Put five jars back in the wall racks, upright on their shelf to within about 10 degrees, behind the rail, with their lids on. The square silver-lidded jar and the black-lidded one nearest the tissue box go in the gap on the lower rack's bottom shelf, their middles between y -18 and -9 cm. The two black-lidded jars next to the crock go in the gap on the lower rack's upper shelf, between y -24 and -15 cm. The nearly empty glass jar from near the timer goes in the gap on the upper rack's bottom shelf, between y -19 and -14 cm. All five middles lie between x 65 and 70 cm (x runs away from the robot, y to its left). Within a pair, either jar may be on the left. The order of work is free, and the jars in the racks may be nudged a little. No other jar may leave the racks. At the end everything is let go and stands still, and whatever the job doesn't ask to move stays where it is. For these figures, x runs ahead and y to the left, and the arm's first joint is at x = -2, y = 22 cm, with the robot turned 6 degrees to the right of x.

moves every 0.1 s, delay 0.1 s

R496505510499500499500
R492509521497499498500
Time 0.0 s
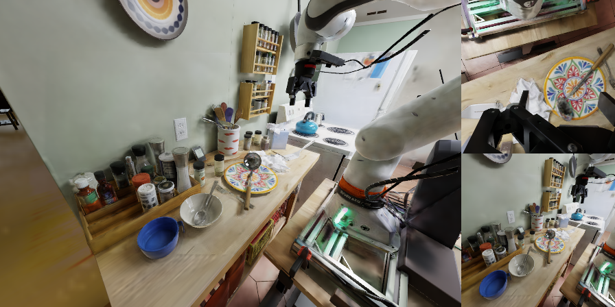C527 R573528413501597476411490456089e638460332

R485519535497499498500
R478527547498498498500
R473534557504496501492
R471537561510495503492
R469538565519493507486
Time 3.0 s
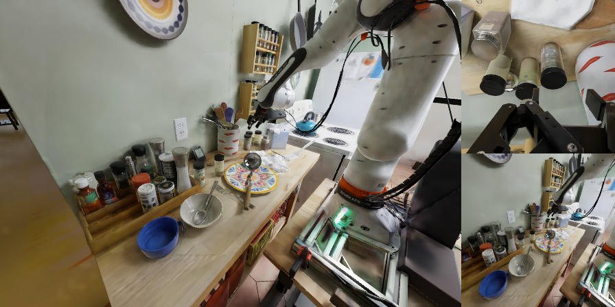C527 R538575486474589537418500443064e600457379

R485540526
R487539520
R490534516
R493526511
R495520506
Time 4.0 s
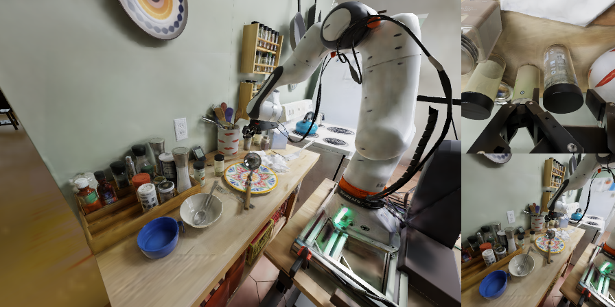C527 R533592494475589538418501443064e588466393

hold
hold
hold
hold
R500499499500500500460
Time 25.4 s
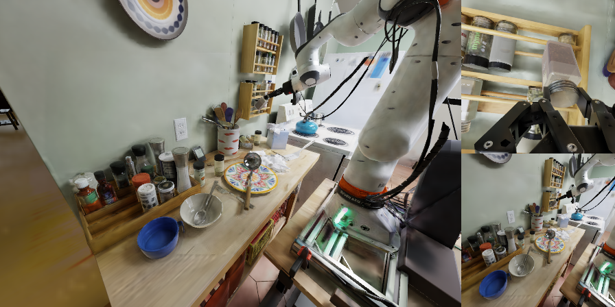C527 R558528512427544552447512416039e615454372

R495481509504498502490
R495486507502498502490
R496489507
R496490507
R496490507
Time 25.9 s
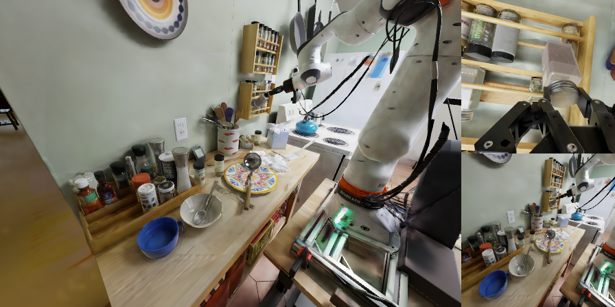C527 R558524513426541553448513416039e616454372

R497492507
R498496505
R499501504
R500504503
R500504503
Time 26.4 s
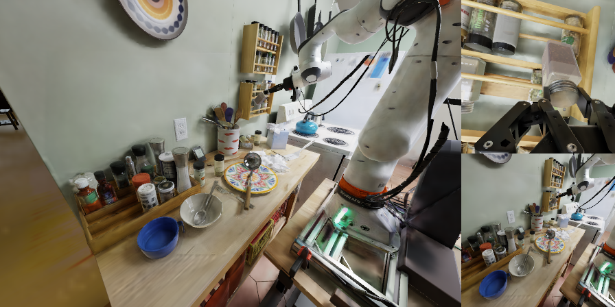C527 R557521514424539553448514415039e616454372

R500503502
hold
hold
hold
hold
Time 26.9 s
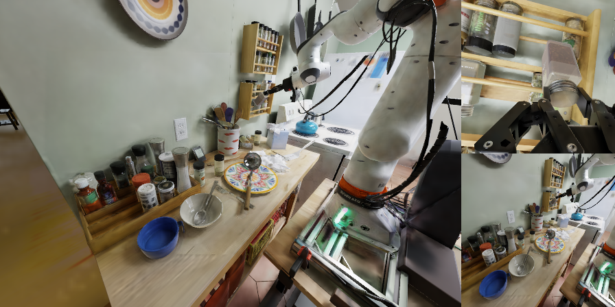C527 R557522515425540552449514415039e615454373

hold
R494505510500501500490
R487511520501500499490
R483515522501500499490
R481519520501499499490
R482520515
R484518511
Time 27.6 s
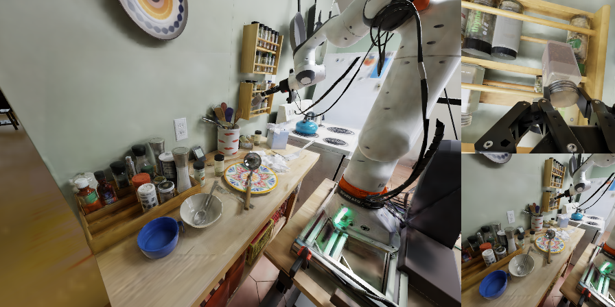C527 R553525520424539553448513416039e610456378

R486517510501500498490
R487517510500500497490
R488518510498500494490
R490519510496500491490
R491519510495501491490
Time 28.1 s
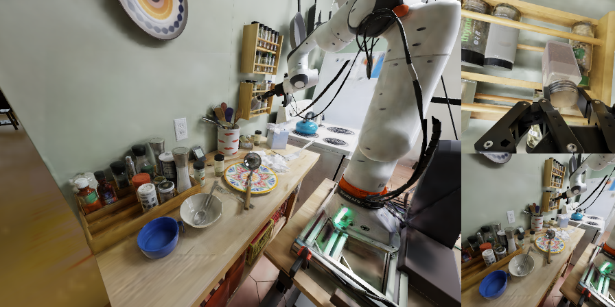C527 R548531523425541552449513415039e604458383

R492520509494501490490
R492519509496502492490
R492518509497502494490
R492519508498502495490
R492520508499502496490
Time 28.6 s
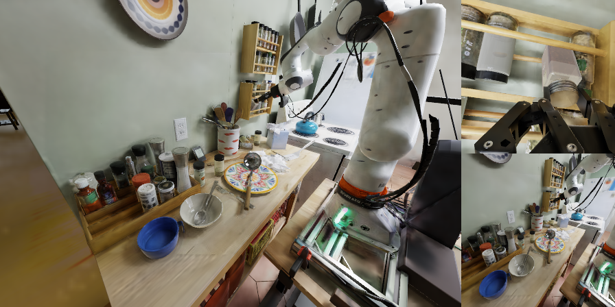C527 R545537525427547549450512414039e600460387

R493517508497503494490
R493514508496503493490
R494508508493503490490
R495503508490502486490
R496502508489502484490
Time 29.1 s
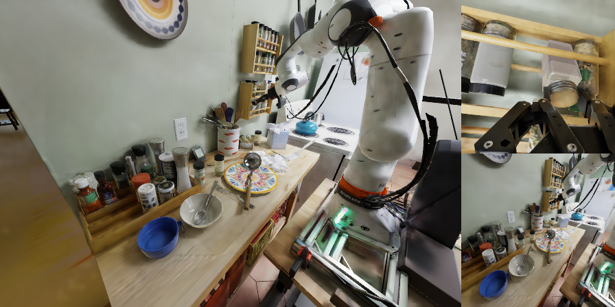C527 R542541528429553547450510414039e596462390

R496503508488502483490
R496501504488502484490
R496499500488501485490
R499500499492501489490
R499500499495501493490
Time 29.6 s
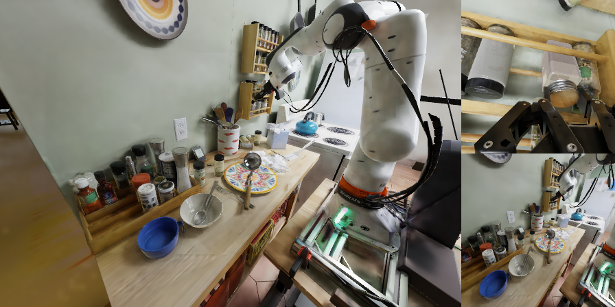C527 R540540529441571538451506413039e593464391

R499500500497500496490
R499500500498500497490
hold
hold
hold
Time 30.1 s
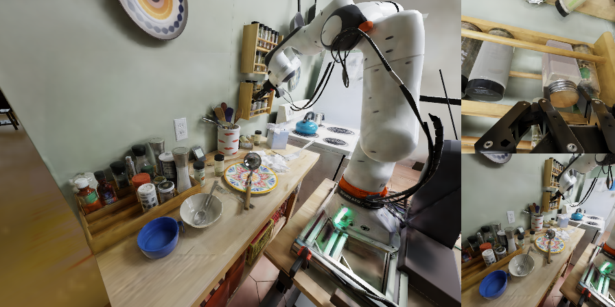C527 R541540529443574536451505413039e593464392

hold
hold
hold
hold
hold
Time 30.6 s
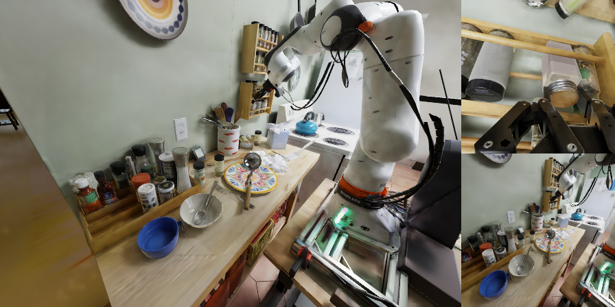C527 R541540529444575536451505413039e593464392

hold
R498500500501500500514
R498500500501500500508
R498500500501500500508
R498499500
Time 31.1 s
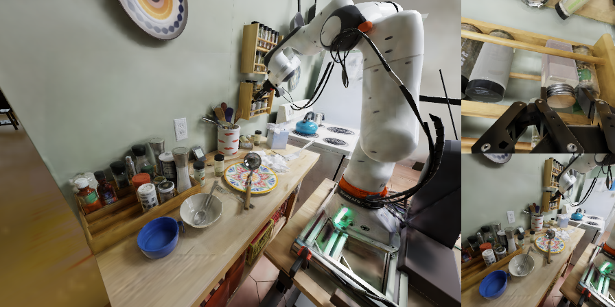C527 R541540529445575535451505413047e592464392

R498499500
R498499500
R498499500
R498499500
R498499500
R498499500
R503492488500499502500
R509486475500498503500
R519480465500505503500
R529474455500512503500
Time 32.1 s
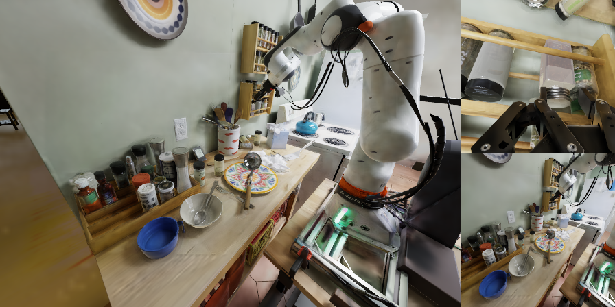C527 R541539528445576535452506413047e594463390

R535483452498521501506
R535498450495526499506
R529522455492530497509
R522537462491531496505
R514535472494524498500
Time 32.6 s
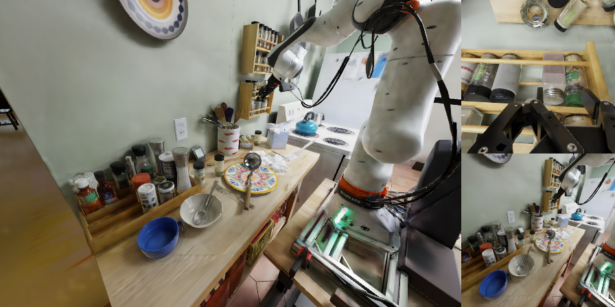C527 R550535518460580546429505430057e604457380

R510542476493525498505
R510545479492527498505
R510537483494522498505
R508541485494524499500
R506546486493528500500
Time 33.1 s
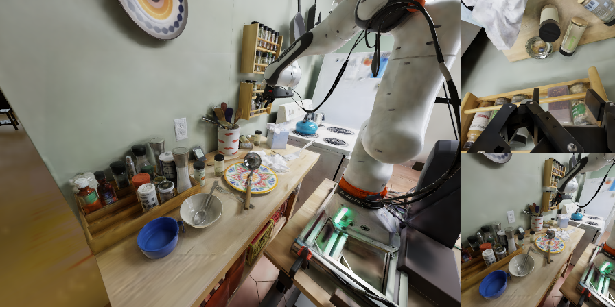C527 R552548512480586547411503456063e603457379

R506554488495532501500
R505560490497534501500
R505560494498528502500
R505556498500522503500
R507547498500513503500
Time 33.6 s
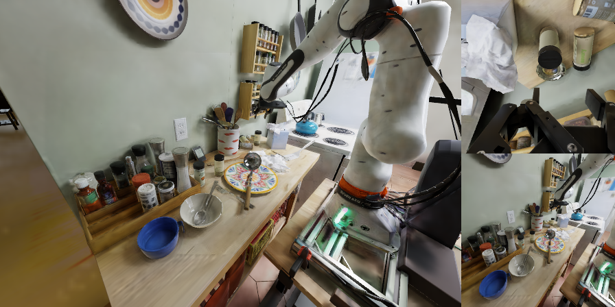C527 R552565510498589546400502492063e595460383

R509539496499506502500
R509525494499502501500
R508515493
R507508493499501503500
R507506493499501503500
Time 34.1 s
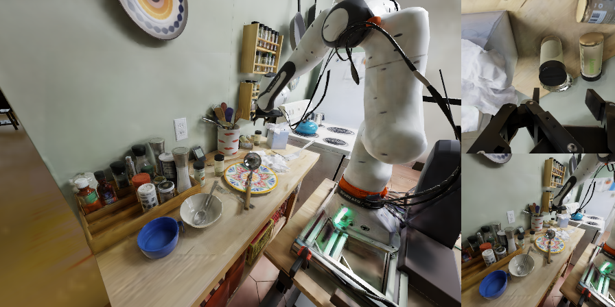C527 R553575510502589546400503499063e589464387

R507506493499501503500
R506505493499501503500
R503504493
R501501493
R499499495
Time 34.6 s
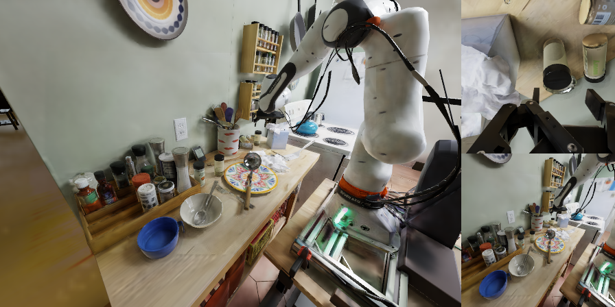C527 R555577510501589546400501501063e589463387

R499497496
R500497498
R501498499
hold
hold
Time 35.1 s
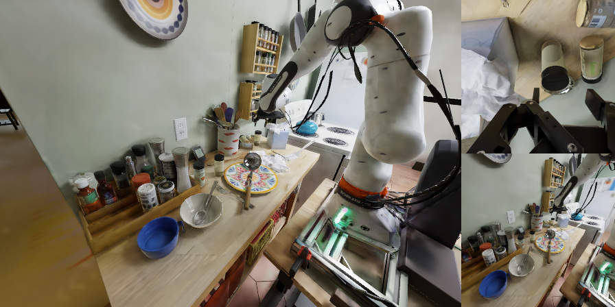C527 R554576508500589546400499501063e590463387

hold
hold
hold
R498510511
R497520521501500499500
R498528525
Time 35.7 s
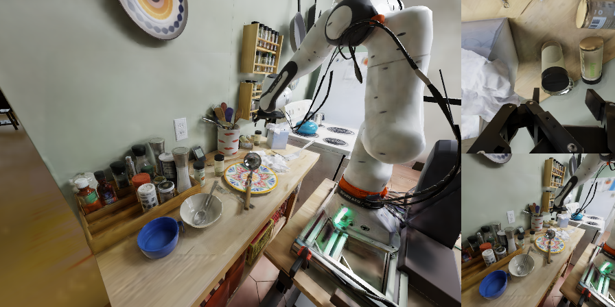C527 R554577508499589545400499500063e590463387

R498533527
R497533525
R496531523502500499500
R497526519
R499521516
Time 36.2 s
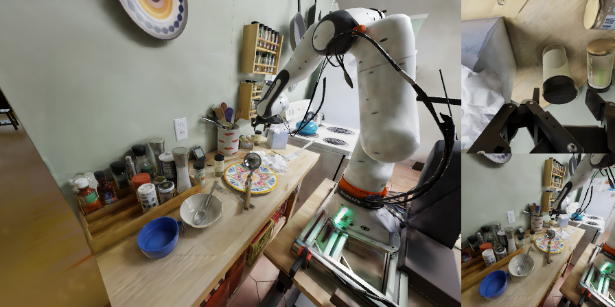C527 R555587512499589545400499500063e586468393

R499514513
R498509511
R497505510
R496504510
R497504510
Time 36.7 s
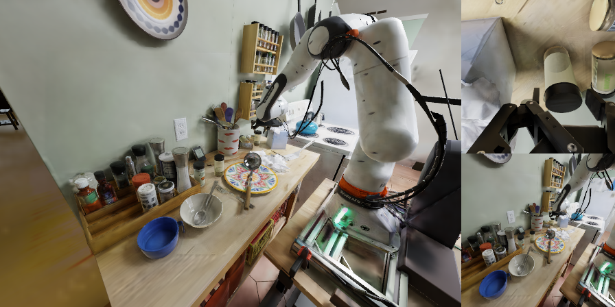C527 R555590513499589545400499500063e584470396

R497504510
R498504509
R498504507
R499502504
hold
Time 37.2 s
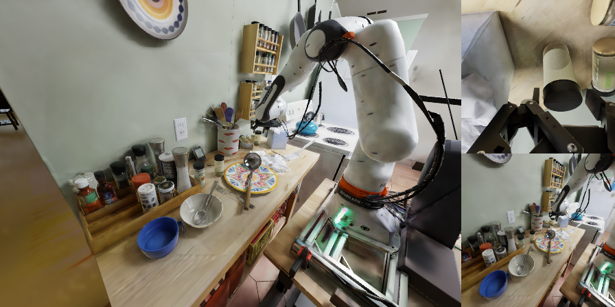C527 R554591516500589546400500500063e583471397

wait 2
R501499499
R501499498
R500499498
R500499498
R500499498
R500499498
R500499498
R500499498
R500499498
R500499498
R500499498
R500499498
R500499498
R500499498499500500460
R500500498499500500460
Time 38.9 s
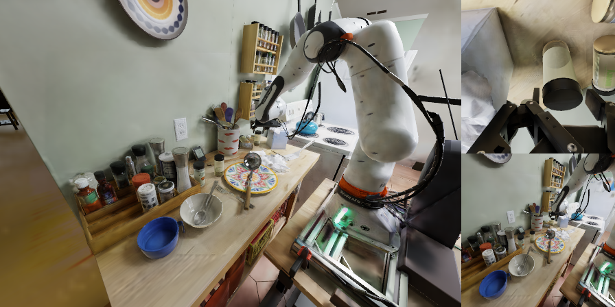C527 R554591517500589547400500500061e582472397

R501500498499500500460
R502501498499501500460
R502501498499501500460
R502501498499500499460
R501501498
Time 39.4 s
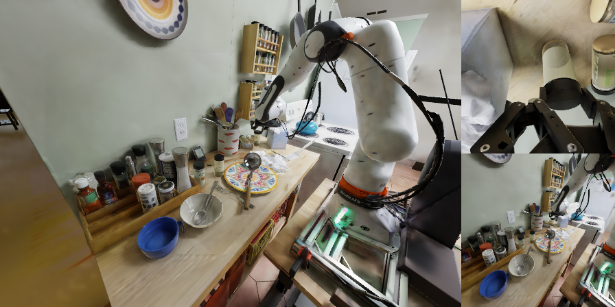C527 R554591516499589546400499500049e583472397

R501501498
R501501499
hold
hold
hold
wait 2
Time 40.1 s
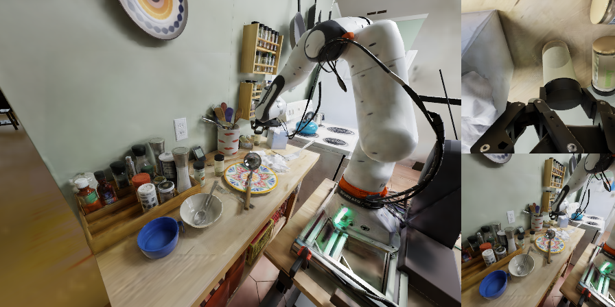C527 R554591516500589546400500500049e583471397

R503491491499501500490
R506482482498501500490
R506460481498494501490
R505439483500487502490
R504420490502475502490
R505411495503467502490
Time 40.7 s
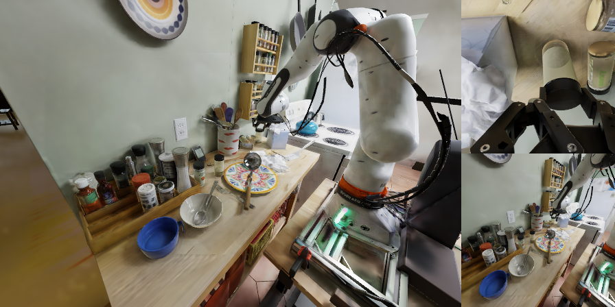C527 R555583512498590543400500494049e588466392

R506409499502462501490
R507410501501460499490
R507418502507462502490
R506424504514464506490
R506437505520471512490
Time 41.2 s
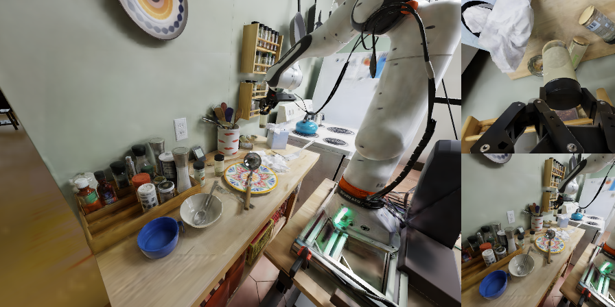C527 R558552510477589539414500450049e605457380

R507447505523477515490
R508453509524483518490
R511453515526487520490
R515455526527492521490
R517456533527496522490
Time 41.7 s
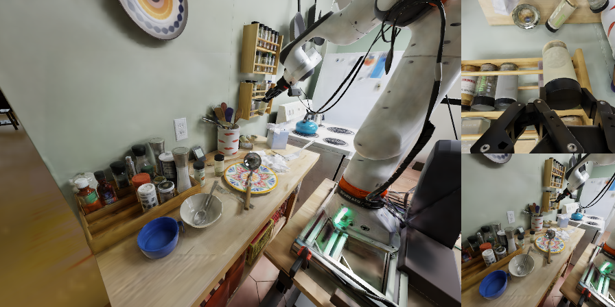C527 R558532512444568547433497426049e612454373

R518466541523499519490
R519474549519502515490
R518486538513503509490
R515496524508503503490
R511502516504503500490
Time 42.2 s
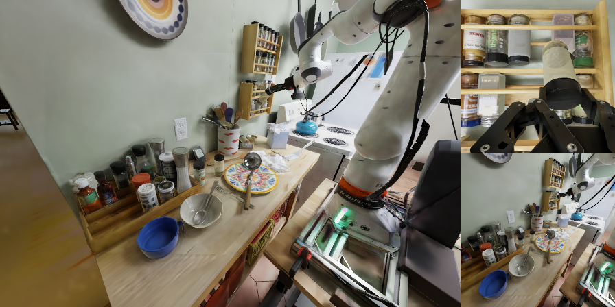C527 R562521519429540558437498423049e614454374

R510501514503503499490
R510501513502504499490
R510501513502504499490
R511501513502504499490
R511502513502504499490
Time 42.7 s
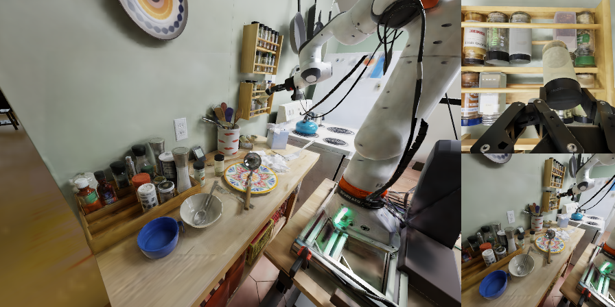C527 R562521520428539558437499423049e613455375

R510502513502503498490
R507502511501503498490
R504502508
R501501505
R500501503
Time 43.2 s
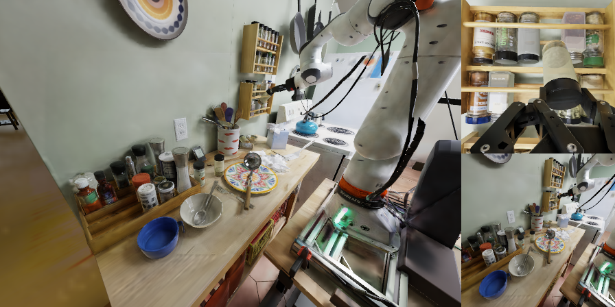C527 R565522523430538560435500424049e613455376

hold
hold
R499499498
R498499498
R499499498
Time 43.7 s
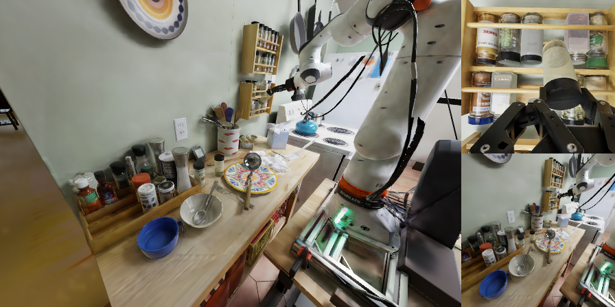C527 R565522524431539561434501425049e612455377

R499499498
R500499498
R500499498
R500499498
R500499498
R500499498
R500499498
R500499498
R500499498
R493504508
R486510518500499500490
R482514520
R480518522500498500490
R482521520
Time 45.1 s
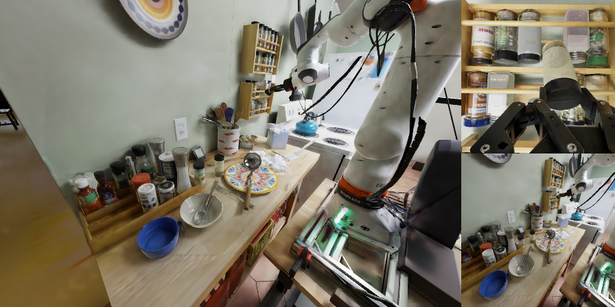C527 R562523525431538561434500425049e610456378

R484521517
R486521517500499499490
R487520517499499498490
R488520517497499495490
R489521517495499493490
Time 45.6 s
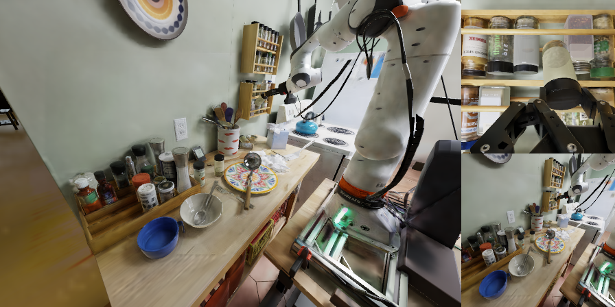C527 R557529529431540560434500425049e606458384

R490522517494499492490
R491522516494500492490
R491522515495500494490
R491522515496500496490
R492523514497500497490
